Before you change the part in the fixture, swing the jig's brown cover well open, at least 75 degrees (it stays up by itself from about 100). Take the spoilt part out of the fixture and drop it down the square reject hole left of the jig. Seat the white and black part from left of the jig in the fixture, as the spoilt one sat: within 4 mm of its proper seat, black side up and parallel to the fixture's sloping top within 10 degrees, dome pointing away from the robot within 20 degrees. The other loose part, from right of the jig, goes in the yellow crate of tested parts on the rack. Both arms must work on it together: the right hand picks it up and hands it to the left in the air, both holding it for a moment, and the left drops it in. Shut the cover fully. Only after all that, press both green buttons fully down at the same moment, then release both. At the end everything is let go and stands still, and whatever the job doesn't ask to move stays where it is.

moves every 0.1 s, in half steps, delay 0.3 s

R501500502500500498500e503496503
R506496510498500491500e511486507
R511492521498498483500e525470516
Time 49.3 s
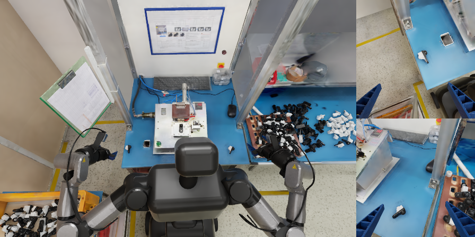C560 R610755361463556574589499545101e617734250 L405759344515583554595502470101e400724249

R512484534498496473500e535456527
R510478544498494467500e541444537
R502468558501490461500e546434550
R489462569504486458500e545426560
R471458579506480456500e542420574
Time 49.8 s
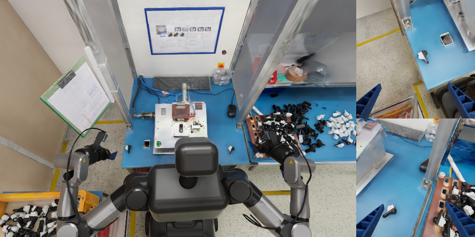C560 R612752368472562573587484546101e623726256 L405759344515583554595502470101e400724249

R446456586510474457500e537418585
R417456589514468460500e528420595
R387462586515462464500e518426605
R358468577516456469500e509432615
R333478563517452473500e498442619
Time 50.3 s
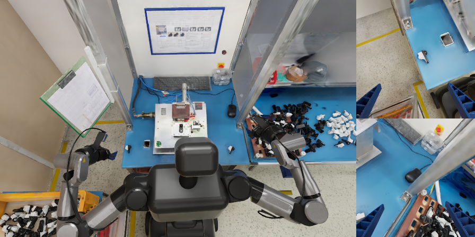C560 R603741389483564575565450557101e631708275 L405759344515583554595502470101e400724249

R315488544517448481500e488452618
R302498518515446487500e478462616
R306506494512448493500e471472610
R311512473507448498500e467482603
R330512461506452501500e464492590
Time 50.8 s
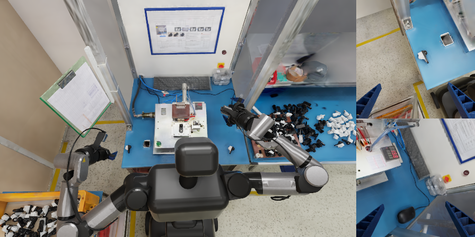C560 R566735403467557575530431566101e632694300 L405759344515583554595502470101e400724249

R353512452503458503500e467498576
R383514449501466504500e471502561
R415508459501476504500e477502544
R451506474500486502500e486502525
R480502489500494500500e493500511
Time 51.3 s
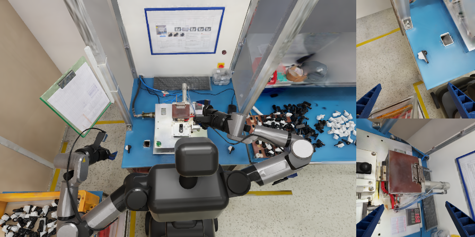C560 R523737395439552559502426567101e624691323 L405759344515583554595502470101e400724249

R495500497
hold
hold
hold
R497512503500500500460
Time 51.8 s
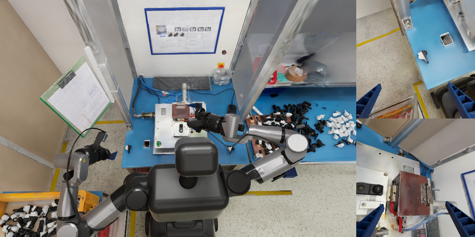C560 R514737391433551554497426567101e621691328 L405759344515583554595502470101e400724249

R498522508500500500460
R499524506498500500460
R498524508498500500472
R498526510498500500484
R500522508498502501495
R498522508
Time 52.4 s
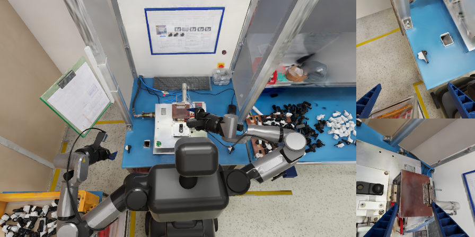C560 R514741392433551554496425566045e621692330 L405759344515583554595502470101e400724249

R498526510
R499520506
R494520507
R489524510
R492520508
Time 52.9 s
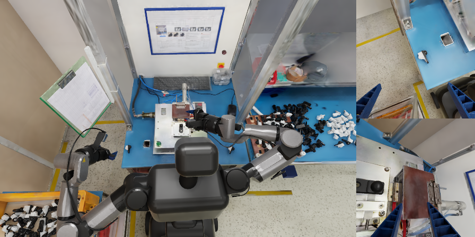C560 R513746395433551554497426567040e619695333 L405759344515583554595502470101e400724249

R489514512
R483510519
R484508517
R493492504
R499478498
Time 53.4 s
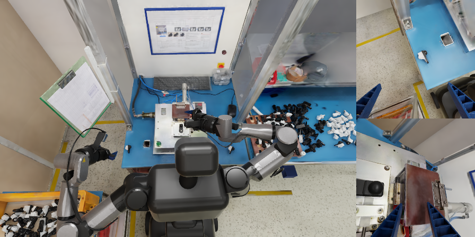C560 R510750398433551554497426567040e617697337 L405759344515583554595502470101e400724249

R499468496
R501470496
R502470500500500498490
R501468504498500500490
R500462508500500500494
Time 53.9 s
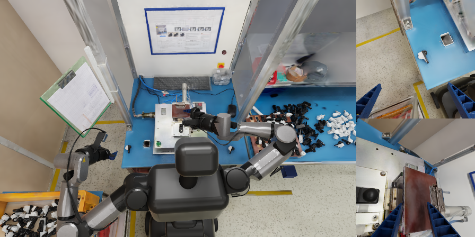C560 R509747397433552553497426568040e616695338 L405759344515583554595502470101e400724249

R502462511500502500500
R502468509
R502472511496500501492
R503472515490500500493
R501468521490502500500
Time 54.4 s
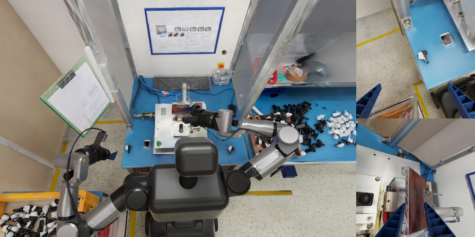C560 R509740397433553552497428569031e615691336 L405759344515583554595502470101e400724249

R499468520492502500500
R499474514494500501500
R498476518494500501500
R499478522492500500500
R498476526490500500500
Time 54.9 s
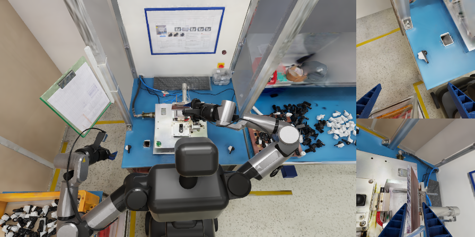C560 R509735400434558547496435576025e613688336 L405759344515583554595502470101e400724249

R498476526489500502500
R498478524491502502500
R498484526492502500500
R497488528490500500500
R497490530489500502500
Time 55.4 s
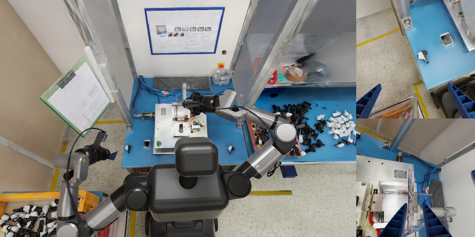C560 R509729406434563541497443582025e609687340 L405759344515583554595502470101e400724249

R499492531489500502500
R499492529490500500500
R499494520494502501500
R505486505498500501511
R514482493498500500511
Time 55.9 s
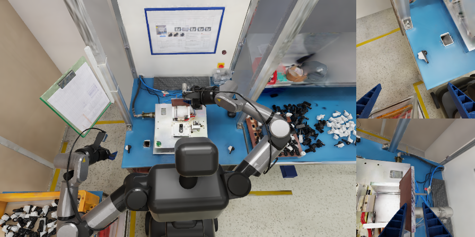C560 R508727413434567535496451587025e605687344 L405759344515583554595502470101e400724249

R518476494500502500506e510482484
R518472492e511482482
R518476494
R518478494
R516474492
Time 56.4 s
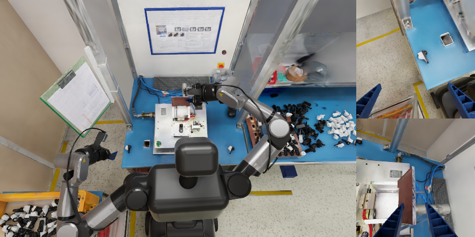C560 R511724412434567534496452588035e604686344 L405759344515583554595502470101e400724249

R518472492
R518472492
R516474494
R509484498
R502492500
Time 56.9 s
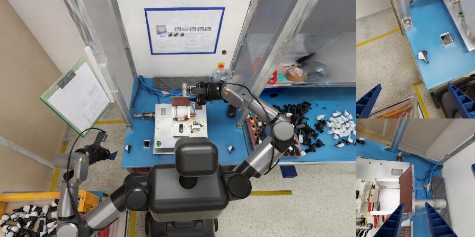C560 R516718410435568534496452588035e607684341 L405759344515583554595502470101e400724249

R502496500
R502496500
hold
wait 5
R509518498501498494500e502502499
R538566495504492476500e510504494
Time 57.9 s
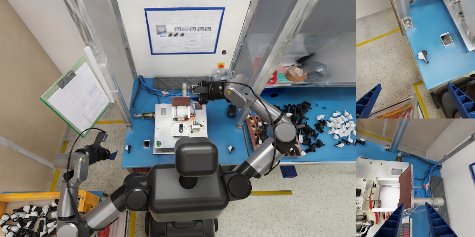C560 R517716409434567534496452588035e608684339 L405759344515583554595502470101e400724249

R580634484503484455500e517508490
R620682465500476438500e525510483
R653708438495468429500e530514478
R673708406489460427500e533516473
R679694379480452429500e536516472
R672668358472448438500e532516471
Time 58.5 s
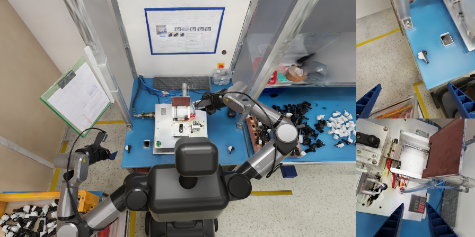C560 R536744404457586529466455583035e611685337 L405759344515583554595502470101e400724249

R651636351469450451500e530516470
R623602359470456464500e527514472
R587566385475466475500e520512478
R548536427483480486500e512506486
R518514469493492494500e503504495
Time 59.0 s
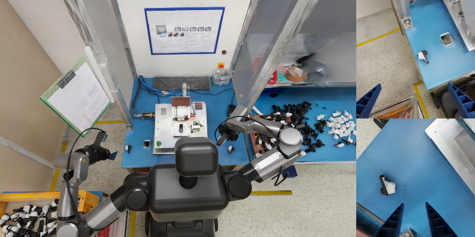C560 R578787373503600502419501558035e619689330 L405759344515583554595502470101e400724249

R504506491
R503504497
R501502496
R501502496
hold
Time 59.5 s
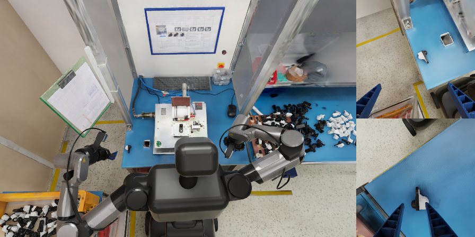C560 R587793361513599494413514547035e622691327 L405759344515583554595502470101e400724249

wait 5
L501498502500502500500e497498503
L509492513501510504500e493492511
L519484525504520509500e484484523
L530478538505530512500e479476534
L540470547507540514500e474466547
L550464555510548519500e472456557
L562460560511552521500e474448566
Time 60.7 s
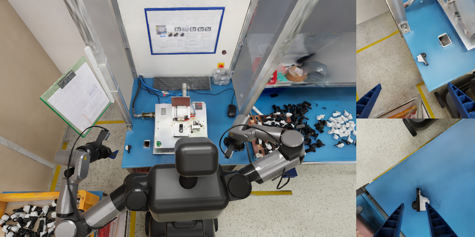C560 R587793360513599494413514547035e622691327 L407757348517583554592507461101e397721253

L572460561510558525500e478440575
L582458559510564527500e484432585
L594456555512568528500e493426589
L602458553513570530500e505420592
L608462547513572532500e519414593
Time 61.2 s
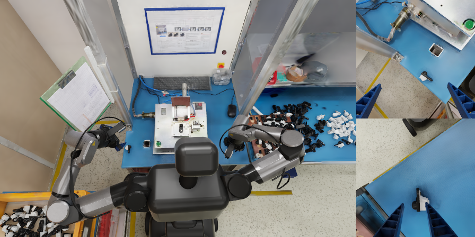C560 R587793360513599494413514547035e622691327 L425746364527583549554529421101e392706271

L614468538512572534500e531412592
L616476530512572534500e544412589
L620484521510572533500e558412584
L616486514512568534500e573412573
L612494506510566535500e583418565
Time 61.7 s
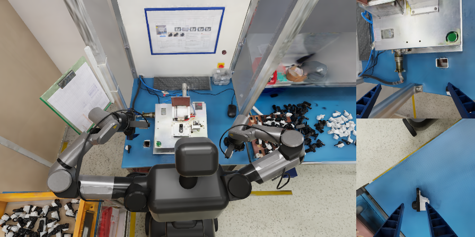C560 R587793360513599494413514547035e622691327 L454738375532586539484546412101e398685293

L607504501510564535500e591426559
L601510498509562533500e595434548
L591518491507558531500e598444536
L580522491508552529500e596452527
L571524488508546529500e594462521
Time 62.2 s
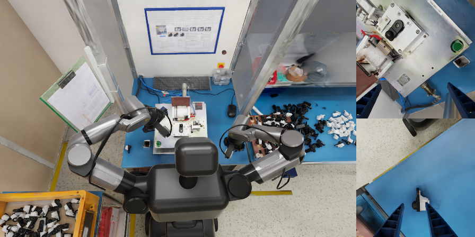C560 R587793360513599494413514547035e622691327 L483737376526592529425538446101e418666310

L562526488506542526500e589470513
L552526490505536522500e580476509
L539524491504530519500e567484504
L531520493503524515500e555488501
L522514495502516511500e539492499
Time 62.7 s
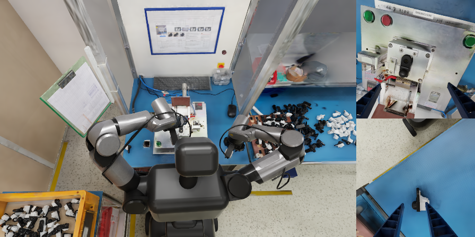C560 R587793360513599494413514547035e622691327 L500744373515596526403519485101e440656316

L511508498502510507500e523496499
L504502499e508498500
hold
hold
hold
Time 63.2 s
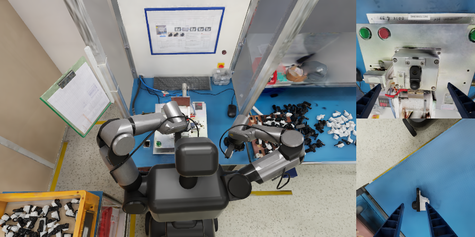C560 R587793360513599494413514547035e622691327 L505747372510596526401511498101e450654316

hold
R500510502 L501508504500500500460
R499520506501500502500 L502516509500500500460
R501526504501498504500 L500522510500500500460
R501526504 L500522510500500500463e494514523
R501526502 L498522508498500500476e491516527
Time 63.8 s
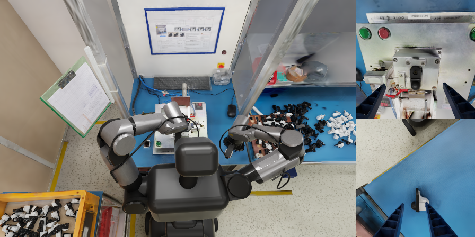C560 R587795361512599495413513547035e622691328 L505748372510596526401510499068e450655317

R501526502500498500500 L501522506498502500490
R502526500 L501520506
R502526500 L501522506
R502526499 L501524506e497516522
R503526497 L501524506e494518525
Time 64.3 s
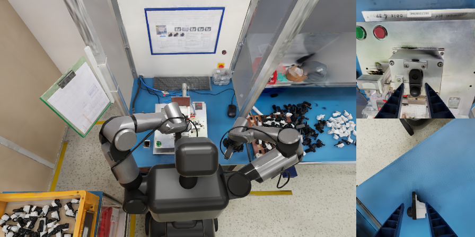C560 R587802362510599495412511546035e621693330 L506753375510596526401511500031e450657322

R502518499 L500518500
R502510499 L500512500
R500504500500500500465 L500506500500500500468
R500502500500500502465 L500504500500498500468
R500502500500498500479 L500502500498498500479e494506507
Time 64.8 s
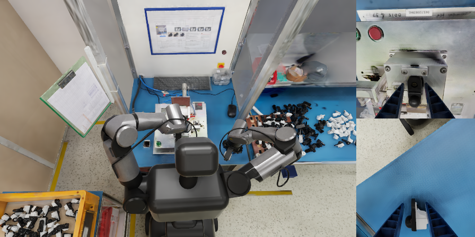C560 R588807362510599495412511546035e620695332 L506757376510596526401511500031e450659325

R500500500500500500495 L500500500498500500479e494506507
R500500500500500500495 L500500500500500500479
R500500500500500500495 L500502502
R500488500 L499494498
R500476500 L499488496
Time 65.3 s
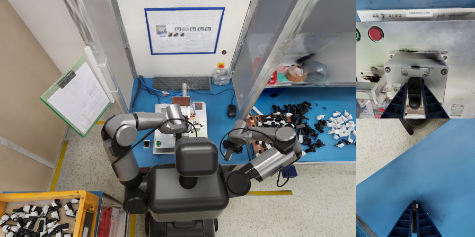C560 R588807361510599495412511546006e620695332 L506758376510596526401511500021e450660325

R497468505 L499482494
R496468507 L499482494e481506504
R499468506 L501480494e480508505
R499468506 L501484494
R497468505 L501482496
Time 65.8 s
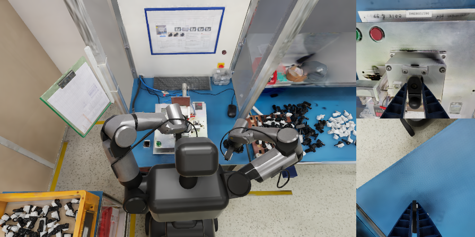C560 R588802361510599494412512546006e621693330 L506755375510596526400510500021e449659325

R497472505 L499484496
R499470506 L501482496
R499468506 L501482496
R496468507 L501480496e487504501
R497468505 L499480496e485506503
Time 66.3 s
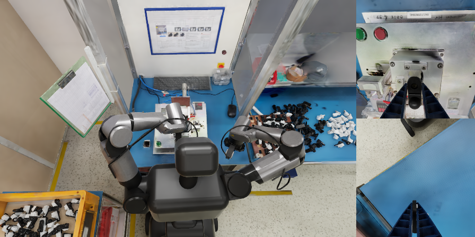C560 R588795361510599494412512546006e623692326 L506751373510596526401510500021e446660324

R499468506 L501482496
R499468506 L501482496
R499468506 L501480494
R499472506 L501482496
R499484506 L500490500
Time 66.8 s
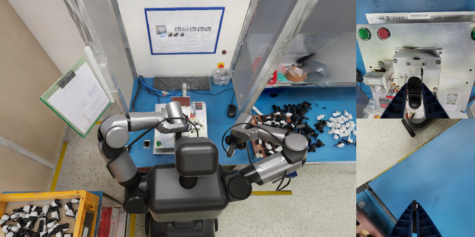C560 R588788361510599494412512546006e624690323 L506747372510596526401510500021e444660324

R499492506 L500494500
R499496504
R499498504
hold
hold
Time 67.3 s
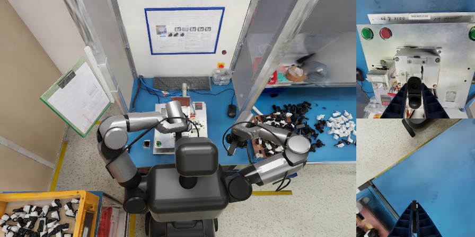C560 R588784361510599495412511546006e624690322 L506745371510596526401510500021e444659323

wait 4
L497500503e498500500
L492500508501496496490e492500498
L486500517502488492490e487500495
L477500525502484490490e482498489
L467500533503482488490e477498486
L458500539504476484490e469500482
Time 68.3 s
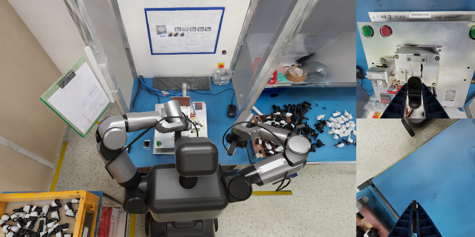C560 R588784362510599495412511546006e624690322 L505745373512596527401513496021e442659322

L450500544505470481490e464500479
L443498548506468477490e459502476
L437498549506466475490e453506472
L429500547507464471490e450508469
L423502547508462469490e446512466
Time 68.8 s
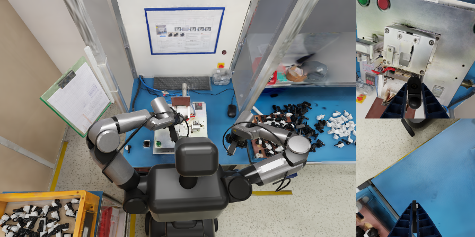C560 R588784362510599495412511546006e624690322 L494744384520592534408530475021e434660317

L415504543506458465490e444516466
L415508537505458460490e443522464
L412512532504456458490e441526463
L414516524504456456490e441532463
L416522517505456454490e441538461
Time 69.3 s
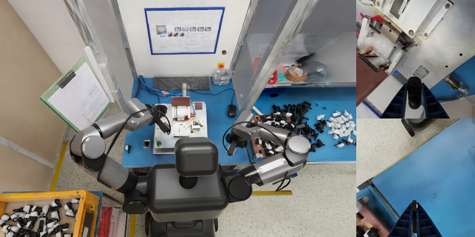C560 R588784362510599495412511546006e624690322 L477744395531582548431554452021e421663310

L418528509503456451490e443544462
L423534502502458449490e445550464
L433540496500458449490e449554465
L441548490501458447490e452558468
L451552482500462449490e456564469
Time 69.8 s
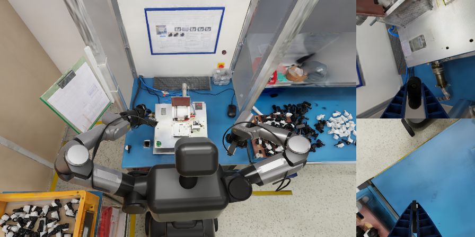C560 R588784362510599495412511546006e624690322 L453749401541561568489577437021e405674299

L459560474497460446490e460568472
L472558473496462448490e464568477
L483562467496464450490e472570481
L494562466496466450490e475570484
L503562462493470451490e480568487
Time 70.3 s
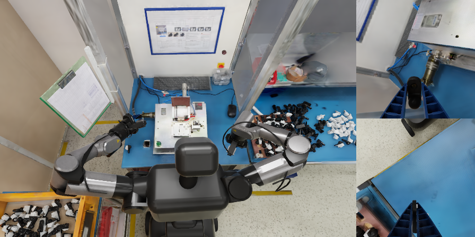C560 R588784362510599495412511546006e624690322 L441762397538543582548567443021e395690292

L507560461492472455490e484566490
L512562458491472459490e489564493
L521556458490476463490e493560496
L524550459490478465490e497554497
L524544461491480467490e498548500
